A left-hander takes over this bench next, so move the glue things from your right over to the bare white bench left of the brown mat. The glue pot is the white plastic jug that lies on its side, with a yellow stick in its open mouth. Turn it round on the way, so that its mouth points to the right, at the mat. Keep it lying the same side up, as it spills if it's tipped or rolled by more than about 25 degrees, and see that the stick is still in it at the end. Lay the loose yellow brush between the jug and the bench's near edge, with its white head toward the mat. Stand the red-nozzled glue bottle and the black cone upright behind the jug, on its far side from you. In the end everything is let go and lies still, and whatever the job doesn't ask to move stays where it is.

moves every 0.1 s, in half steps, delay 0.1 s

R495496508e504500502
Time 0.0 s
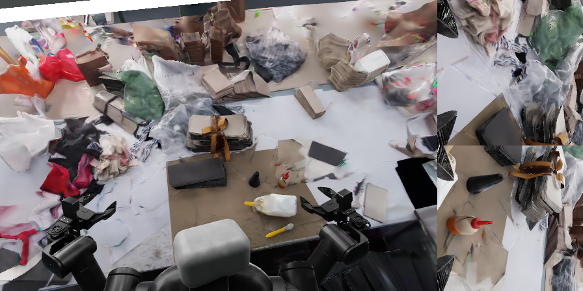C561 R597752340463557573590502544093e569745238 L379752332526557578594502467093e412742223

R483484532504496500500e515498510
R464470563510492501500e530494521
R443464583510490501500e541490528
R423466589508488501500e551484535
R405476587502484500500e558478540
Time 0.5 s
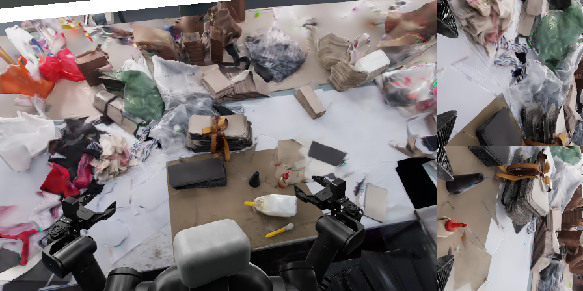C561 R586746356459552575588501548093e577743243 L379752332526557578594502467093e412742223

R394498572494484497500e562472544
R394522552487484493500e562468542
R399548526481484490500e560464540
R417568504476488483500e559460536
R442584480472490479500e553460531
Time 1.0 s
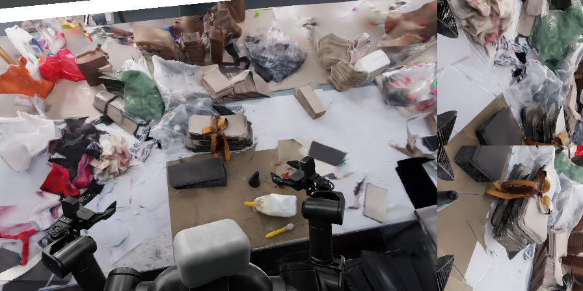C561 R562754367455564562582503557093e591735252 L379752332526557578594502467093e412742223

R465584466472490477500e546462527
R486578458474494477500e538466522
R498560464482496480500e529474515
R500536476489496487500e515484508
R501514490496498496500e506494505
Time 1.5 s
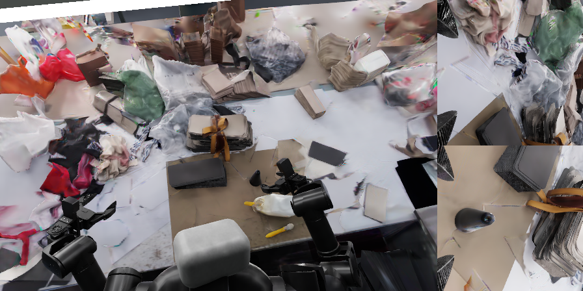C561 R557771359464581546579500561093e600728257 L379752332526557578594502467093e412742223

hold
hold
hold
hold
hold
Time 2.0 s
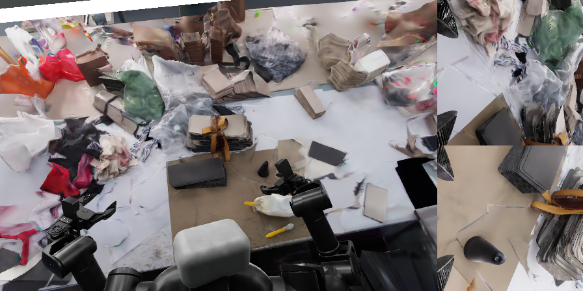C561 R557771359465581546579500561093e601728257 L379752332526557578594502467093e412742223

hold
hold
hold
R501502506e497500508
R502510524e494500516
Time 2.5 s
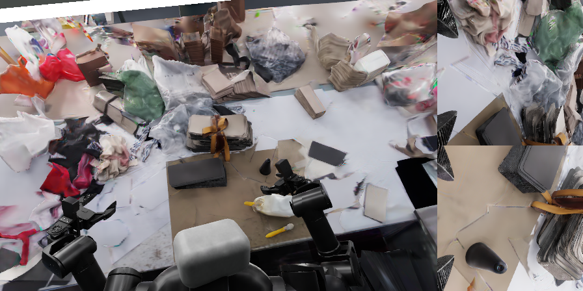C561 R558772359465582546579500561093e600728259 L379752332526557578594502467093e412742223

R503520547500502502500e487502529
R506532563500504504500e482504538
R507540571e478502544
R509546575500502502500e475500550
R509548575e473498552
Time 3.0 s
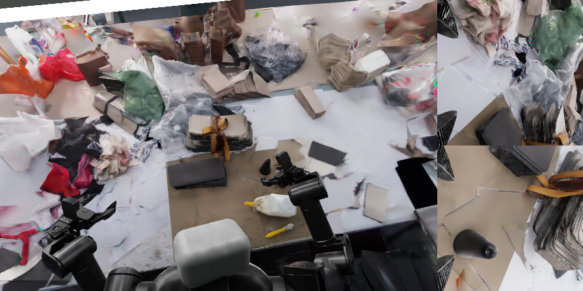C561 R560780375464581547580501559093e596728267 L379752332526557578594502467093e412742223

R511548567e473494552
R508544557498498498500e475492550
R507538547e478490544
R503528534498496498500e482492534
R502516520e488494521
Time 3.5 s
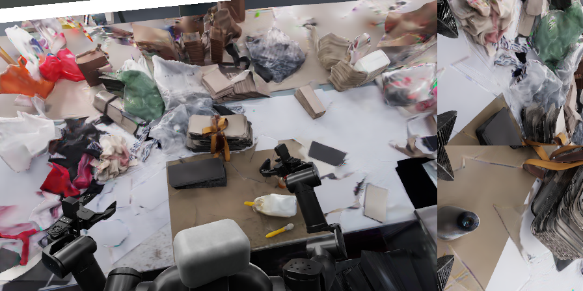C561 R564791388465582546580500560093e591726277 L379752332526557578594502467093e412742223

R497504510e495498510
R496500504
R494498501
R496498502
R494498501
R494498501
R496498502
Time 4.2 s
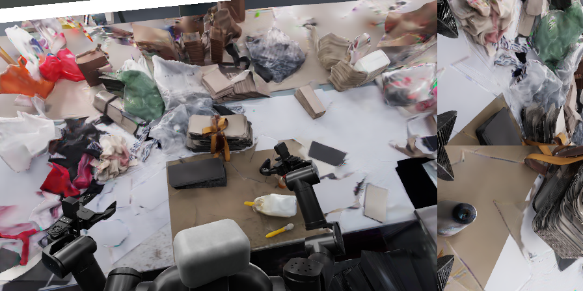C561 R564792389465582545579500561093e590726279 L379752332526557578594502467093e412742223

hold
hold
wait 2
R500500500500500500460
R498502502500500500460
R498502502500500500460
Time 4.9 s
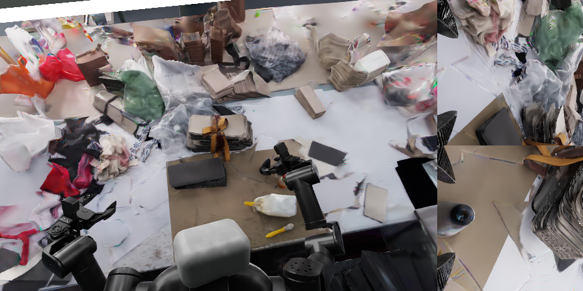C561 R563792389465582545579500561069e590726279 L379752332526557578594502467093e412742223

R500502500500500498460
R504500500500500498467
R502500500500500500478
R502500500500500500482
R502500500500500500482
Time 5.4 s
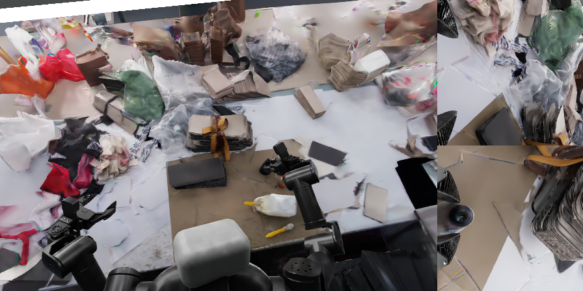C561 R563792389465582545579500561041e591724280 L379752332526557578594502467093e412742223

R504480504500500500482e506496503
R503432508e515482512
R505376515e526464519
R501346512e532454523
R498360502e530456519
R496406498e521470510
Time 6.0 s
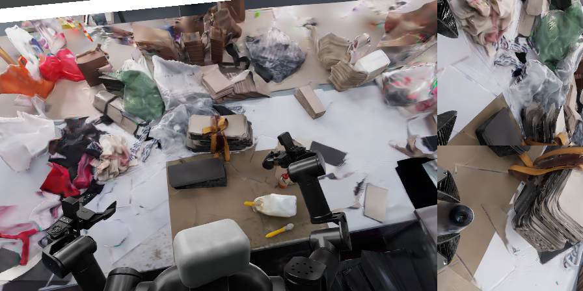C561 R564766390465582545579501561041e594719283 L379752332526557578594502467093e412742223

R498460498e510488503
R498492498
hold
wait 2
R484502496500498500490e498502500
R439506492502490500490e492506503
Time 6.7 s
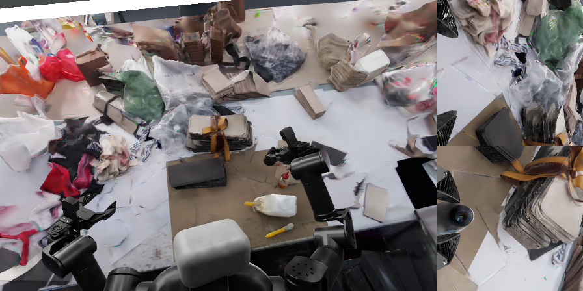C561 R562761389465582545579500561041e595716285 L379752332526557578594502467093e412742223

R373510479504480502490e481508510
R314512455504468502490e470510517
R280514426502460502490e464510522
R264516392502454502490e459510526
R265516356500450500490e457510524
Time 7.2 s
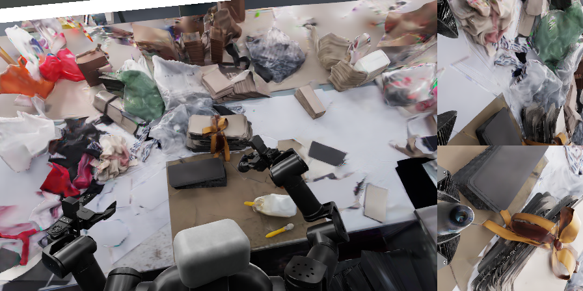C561 R517764375452580535559500581041e589718289 L379752332526557578594502467093e412742223

R284514326500448498490e455508524
R316512311500450498490e458508522
R356512309498454498490e462506518
R399508329500460498490e468504515
R435504365500468498490e477502510
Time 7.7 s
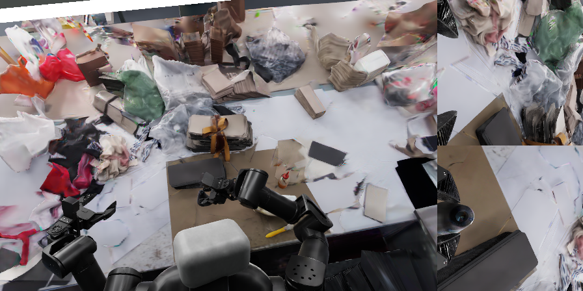C561 R474768328443581512522500598041e580720293 L379752332526557578594502467093e412742223

R466502416500480498490e485500507
R487500471502492500490e494500503
R496498496
hold
hold
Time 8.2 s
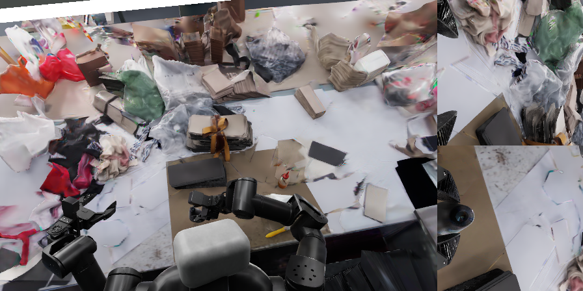C561 R470768318443582508513500599041e578720294 L379752332526557578594502467093e412742223

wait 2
R498512502e498502500
R493544505498502500490e505504492
R498584504e511508487
R506610499e516510480
R513610489e518510480
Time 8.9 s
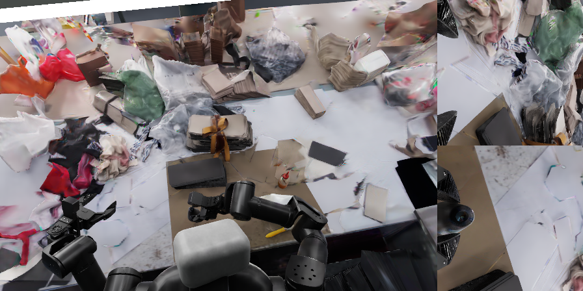C561 R468781320442581509514499599041e579721292 L379752332526557578594502467093e412742223

R516578485498498496490e512508485
R513536491e507502493
R504510498
hold
hold
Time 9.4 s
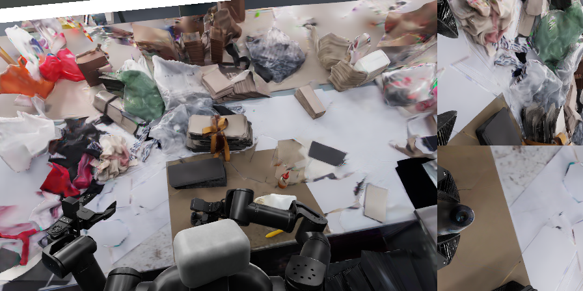C561 R469791318443582507513500599041e581723290 L379752332526557578594502467093e412742223

hold
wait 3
R500498500500500500540
R500498500500500500540
R500498500500500500540
R500498500500500500527
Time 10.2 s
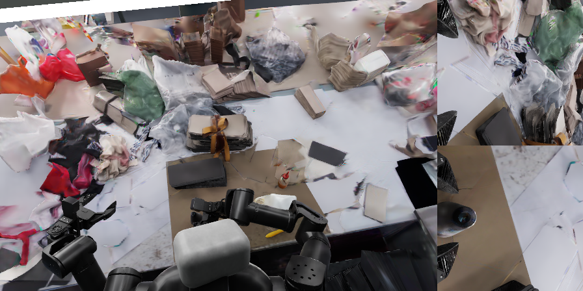C561 R470791318443582508513500599078e581723290 L379752332526557578594502467093e412742223

R500498500500500500515
R500498500500500500507
hold
hold
hold
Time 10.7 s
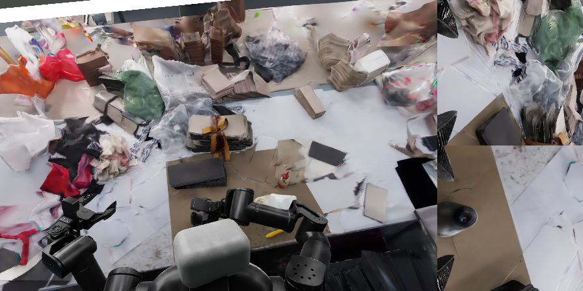C561 R470790318443582507513500599092e584722289 L379752332526557578594502467093e412742223

hold
R514490505e513496495
R550466519e542486486
R595442536e573474473
R621428540e588464463
R616430530502502496500e578462464
R579450518e549472477
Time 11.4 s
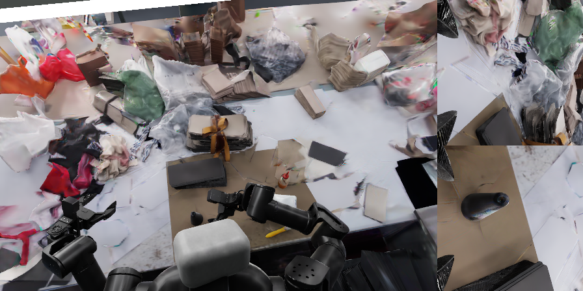C561 R493777324444583507513500599092e595717285 L379752332526557578594502467093e412742223

R529478507e519488490
R506498501
hold
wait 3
R504502500500500498500e500500500
R517504508e504500496
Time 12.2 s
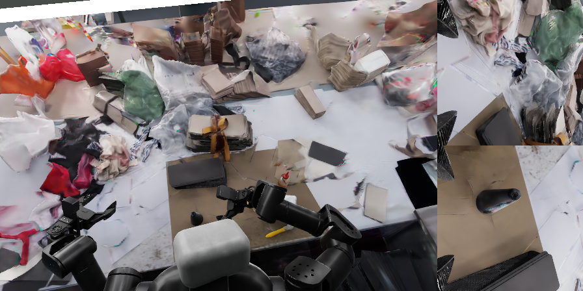C561 R497774325445583508513499599092e601714282 L379752332526557578594502467093e412742223

R532504517500500496500e511498489
R554508527501502492500e516496483
R569510533503502490500e520496480
R585512533501502486500e525494474
R601512530500502482500e525492472
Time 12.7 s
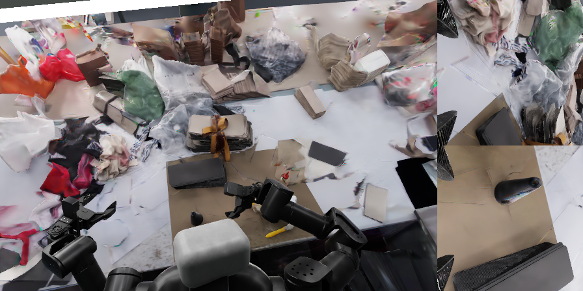C561 R511776331451587509512497599092e605712277 L379752332526557578594502467093e412742223

R616510528500502480500e527488469
R627508521498502478500e529486467
R633506513497502474500e527484469
R636502508495502471500e525482470
R633496499495504471500e525480470
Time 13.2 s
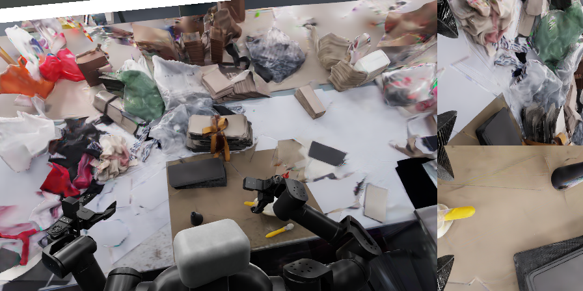C561 R544777336472596507511496599092e612709270 L379752332526557578594502467093e412742223

R629490493495504471500e523480472
R618486488493504471500e521480476
R604486486492506475500e516482481
R584484486494504479500e514486485
R563486488496504483500e509490489
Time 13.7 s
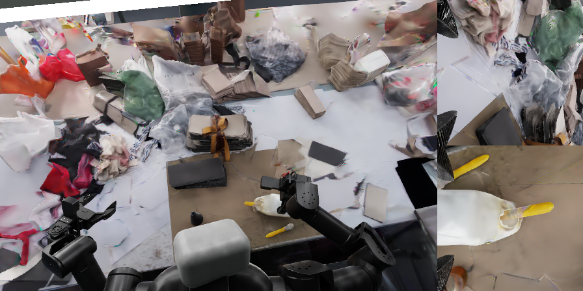C561 R572773333496600502514499599092e616704265 L379752332526557578594502467093e412742223

R535492493497504492500e505494494
R514498497e502498498
R504500500
hold
hold
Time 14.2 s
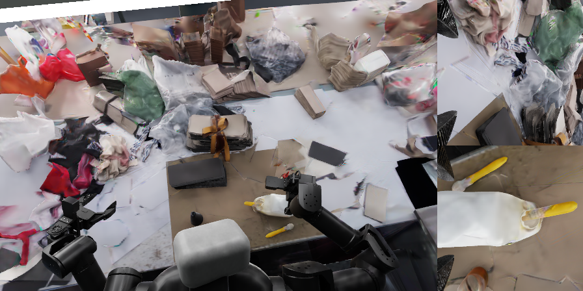C561 R577772332500600500515500599092e617703263 L379752332526557578594502467093e412742223

hold
L512502503500504502500e498500500
L545508513498518504500e494498499
L592518523495534508500e486494499
L632528523493548511500e480492496
L668540509491560513500e477490494
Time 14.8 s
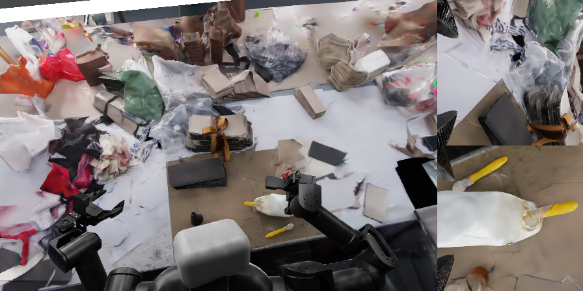C561 R577772332500600500516500599092e617703263 L395755336539561569585505448093e409741223

L688550489491566513500e477488494
L695560461489570509500e477488492
L689562437487570507500e477486492
L669558418487564505500e477486492
L641550414490554503500e481488490
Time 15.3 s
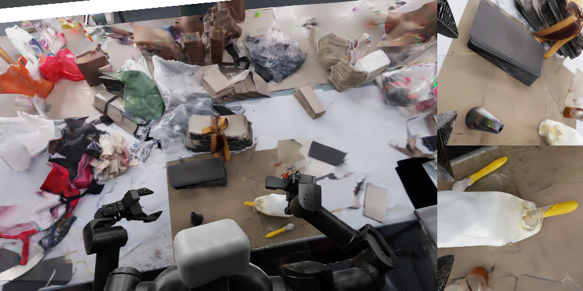C561 R577772332500600500516500599092e617703263 L441769325565569532541504409093e404739221

L604538422492542501500e487490493
L562524448494526499500e492494495
L524510478498510500500e496498498
L505504492
hold
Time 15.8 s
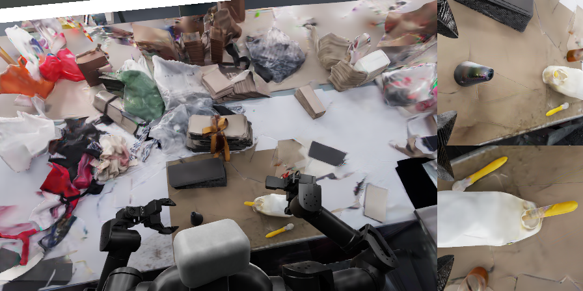C561 R577772332500600500516500599092e617703263 L456774315569570516522500402093e402737220

hold
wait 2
L515520508e507506509
L554568520e530520519
L594602522e550530527
L594586509e544526524
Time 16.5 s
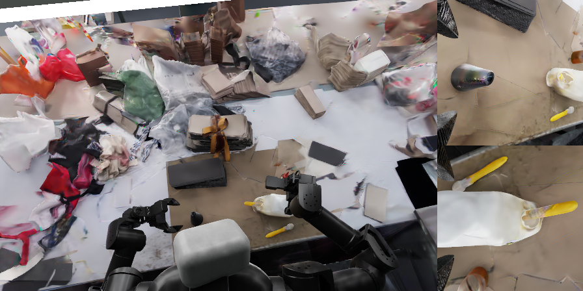C561 R577772332500600500516500599092e617703263 L464786318568571517523502403093e405739222

L550540499e523512514
L514510501
L502500502
hold
hold
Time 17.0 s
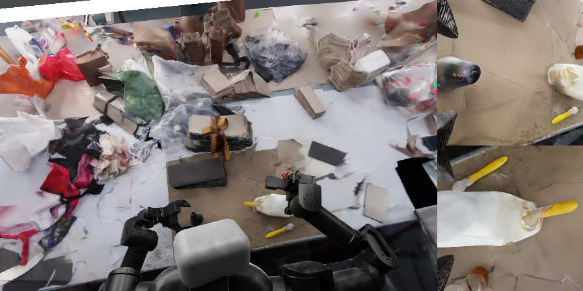C561 R577772332500600500516500599092e617703263 L470791318569570516522500402093e409742224

hold
L502500500500500500460
L502502500500500500460
L502502502500500500460
L500500502500500500460
L500500500500500500467
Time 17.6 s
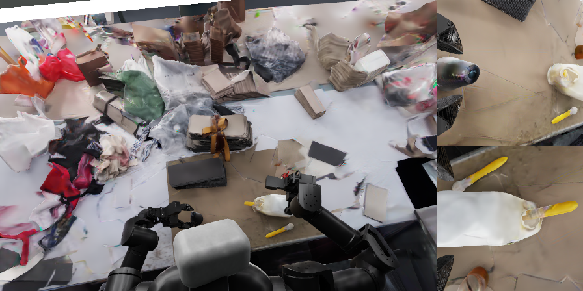C561 R577772332500600500516500599092e617703263 L471791318569570516522501402045e410742224

L500500500500500500477
L500502500500500500483
L500500500498500500483
L498476502498500502483e497500508
L497422506e492500519
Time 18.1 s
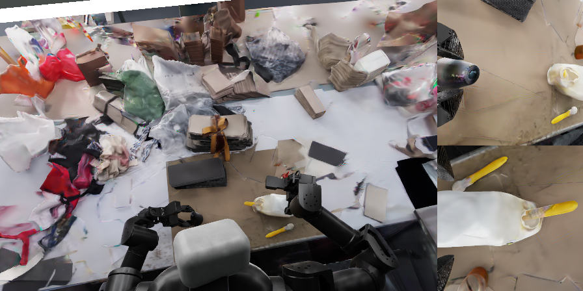C561 R577772332500600500516500599092e617703263 L471790318569571515522499403040e409742225

L502374504e487500527
L502388504e490498523
L502444502e495498512
L500486502
hold
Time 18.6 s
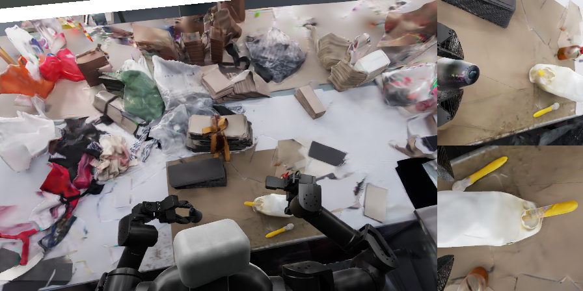C561 R577772332500600500516500599092e617703263 L471771318569571515522500402040e408742229

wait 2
L485504509500498500490e498498498
L448518533500488502490e494498499
L395536562499476506490e490496503
L345548579497464508490e485494507
L303550585497454508490e483492510
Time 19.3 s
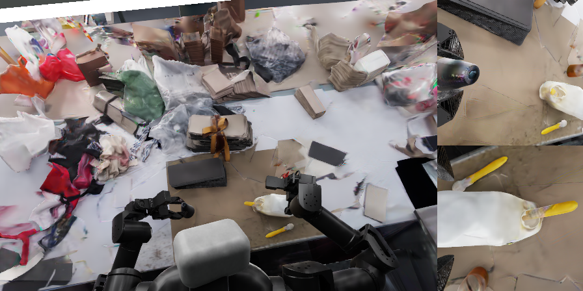C561 R577772332500600500516500599092e617703263 L453777329564573525536500407040e406741230

L271544578499448506490e481492510
L257534560500446502490e479490510
L257526538502444498490e479490508
L273518517504448496490e481492506
L307512497505454494490e485492505
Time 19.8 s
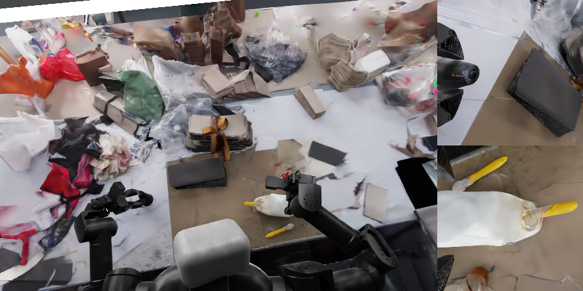C561 R577772332500600500516500599092e617703263 L395786342545573551574501432040e402739232

L352504489505464494490e490494503
L410502491504478496490e494496501
L464498498502492498490e496498502
L494498499
hold
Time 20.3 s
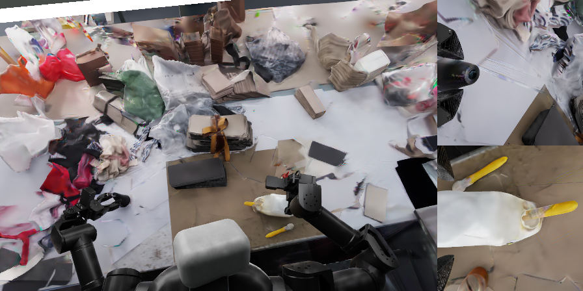C561 R577772332500600500516500599092e617703263 L375787340538571559584500446040e400738232

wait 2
L498510500e504502500
L498528500e510506505
L500534500e512506505
L502522500e508504501
L502506500
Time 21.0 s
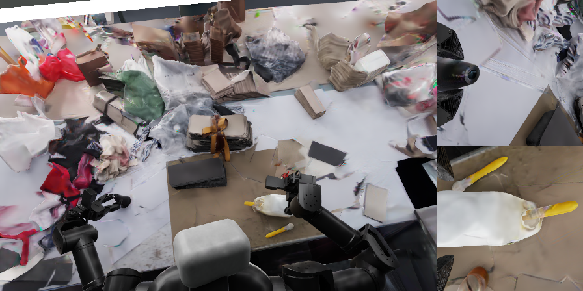C561 R577772332500600500516500599092e617703263 L374791340538571559584500446040e401739233

hold
hold
hold
L502500500500500500540
L502500500500500500540
L500500500500498500540
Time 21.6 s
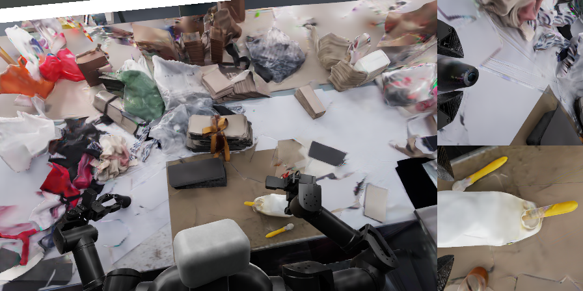C561 R577772332500600500516500599092e617703263 L375791340538571560584500446063e401739233

L500500500500498500529
L500500500500500500516
L500500498500500500508
L500500498
L498500500
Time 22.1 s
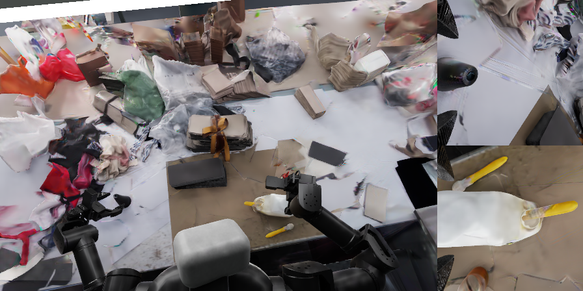C561 R577772332500600500516500599092e617703263 L375791340538571560584500446092e401739235

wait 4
L543458532506518501500e494498516
L641374580520558506500e481490548
L712312594527586513500e473482572
L681344556523574514500e478482562
L585430519511534509500e489490529
